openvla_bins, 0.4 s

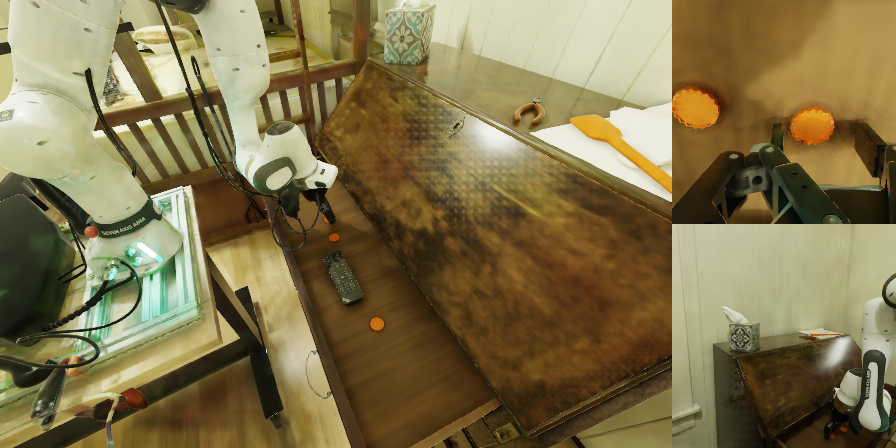R -23 -28 898, 31 58 75, -39 -64 66, 56. Camera 536, -9 -69 -72

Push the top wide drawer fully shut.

125 114 113 128 128 128 163
